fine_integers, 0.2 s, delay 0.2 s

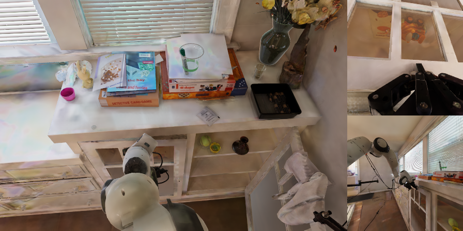R 740 -18 251, 65 -9 -76, 14 99 0, 0. Camera 229 1 1135, 56 -21 -80, -33 -94 1
74028,-1843,25130,1722,24241,-652,0

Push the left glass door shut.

74506,-1713,25045,1710,24079,-618,2
